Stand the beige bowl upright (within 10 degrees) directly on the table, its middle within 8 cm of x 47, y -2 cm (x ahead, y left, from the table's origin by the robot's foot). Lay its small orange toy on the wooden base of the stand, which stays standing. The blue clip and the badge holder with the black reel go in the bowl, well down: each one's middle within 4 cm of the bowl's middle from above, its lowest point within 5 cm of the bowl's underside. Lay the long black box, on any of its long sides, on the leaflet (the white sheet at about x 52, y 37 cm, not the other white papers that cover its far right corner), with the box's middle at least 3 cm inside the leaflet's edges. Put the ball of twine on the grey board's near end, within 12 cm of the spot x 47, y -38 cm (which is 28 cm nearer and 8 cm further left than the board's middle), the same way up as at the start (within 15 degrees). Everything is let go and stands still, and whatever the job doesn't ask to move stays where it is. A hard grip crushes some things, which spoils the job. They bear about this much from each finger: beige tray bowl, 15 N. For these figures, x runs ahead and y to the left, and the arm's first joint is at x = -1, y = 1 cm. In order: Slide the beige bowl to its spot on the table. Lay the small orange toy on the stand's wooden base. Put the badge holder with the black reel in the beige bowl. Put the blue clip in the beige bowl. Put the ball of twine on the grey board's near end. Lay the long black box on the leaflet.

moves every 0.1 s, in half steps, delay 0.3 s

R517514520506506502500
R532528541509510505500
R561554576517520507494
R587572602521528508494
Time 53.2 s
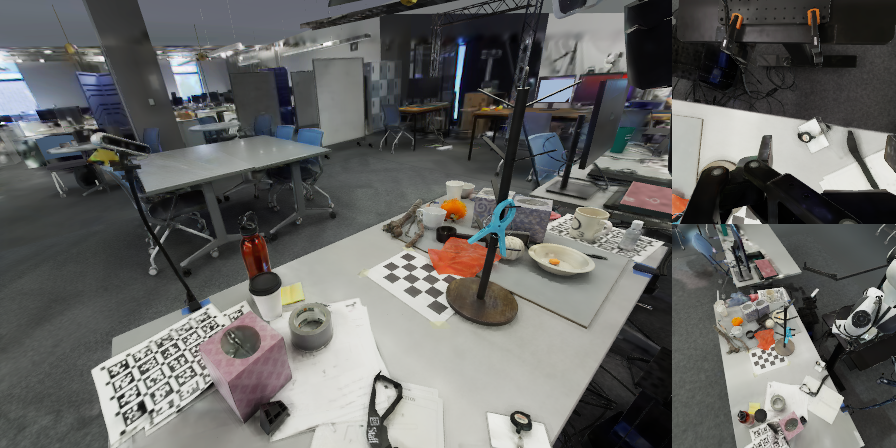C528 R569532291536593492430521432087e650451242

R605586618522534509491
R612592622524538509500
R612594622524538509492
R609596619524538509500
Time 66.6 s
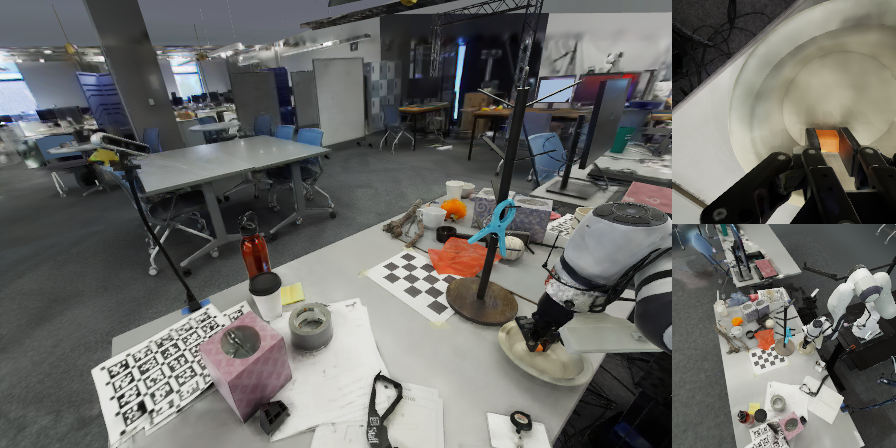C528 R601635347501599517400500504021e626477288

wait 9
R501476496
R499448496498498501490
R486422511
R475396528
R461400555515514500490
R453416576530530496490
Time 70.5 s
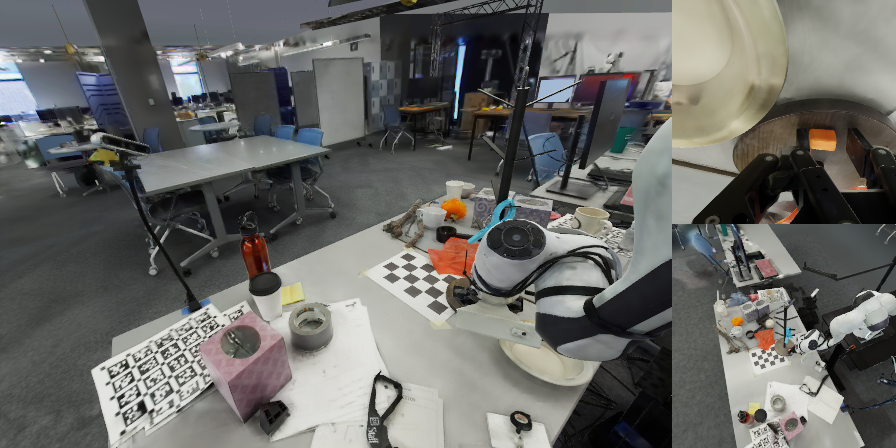C528 R582632372522586546409501542036e596494271

R501496496
R499496496
R499496498
hold
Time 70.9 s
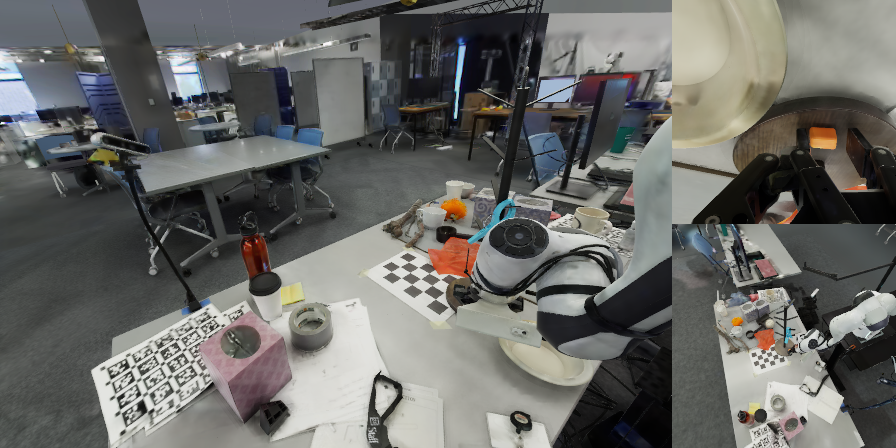C528 R583632372521586546409500542036e597494271

hold
hold
hold
hold
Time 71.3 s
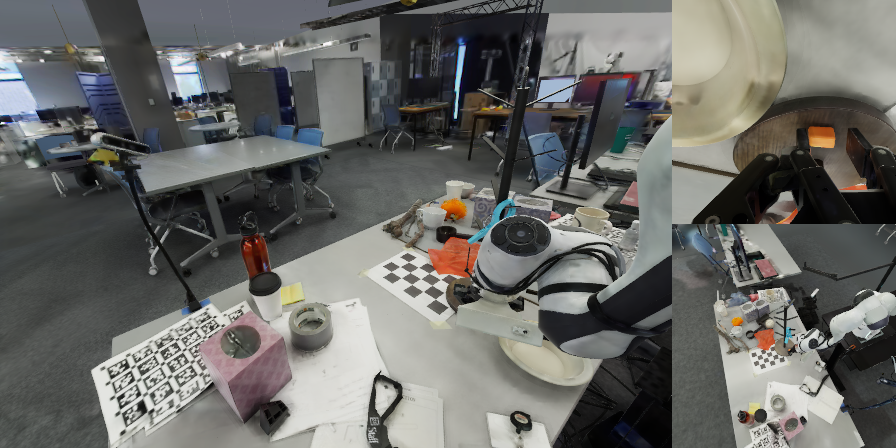C528 R582631371520587545409499542036e597493272

R500478485499502498500
R500454473
R492430450
R485410429
R479422400487504500500
R478442377473508507500
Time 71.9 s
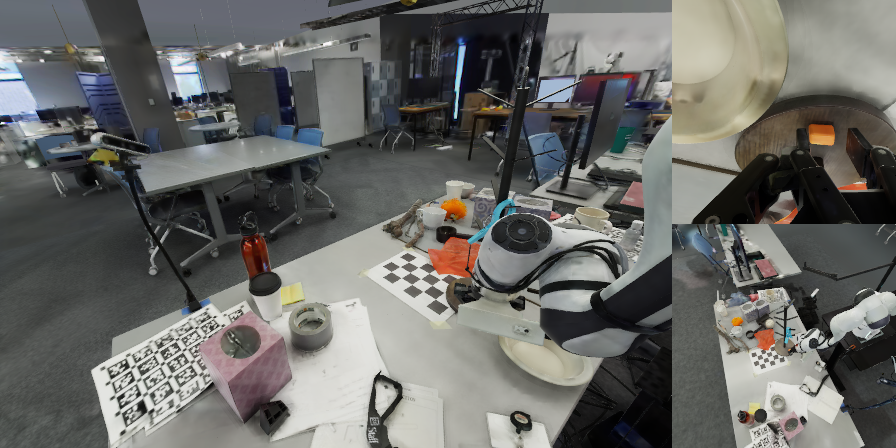C528 R582629370520587545409500542036e598490270

R479466352464510510506
R481478338459510513506
R481484328454510514508
R481488324452510513500
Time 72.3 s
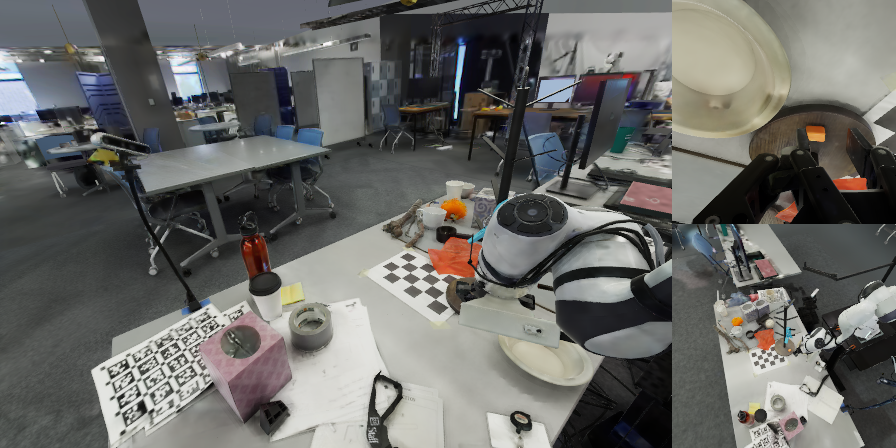C528 R577620357520590539410501543036e604480264

R482490326452510513506
R482492332452512513500
R490494364459510511505
R493496394466508509500
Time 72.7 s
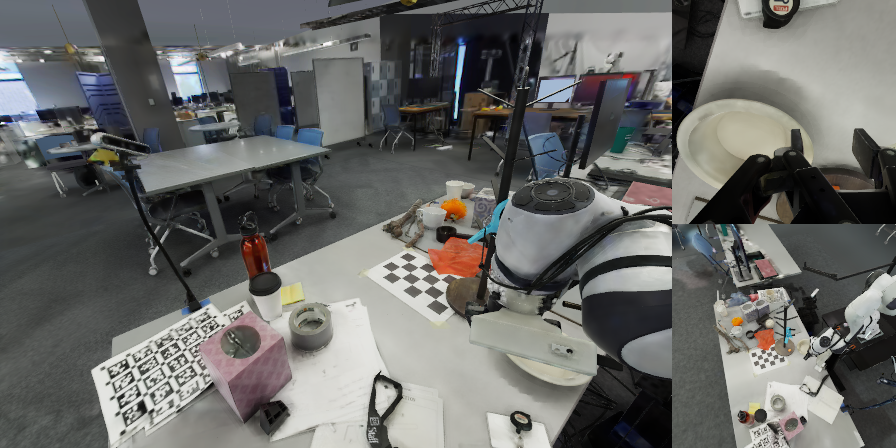C528 R572618332515597519411505546045e614470263

R500502442480506505500
R503508476491506502500
R504512493496504501500
R503512497496504499500
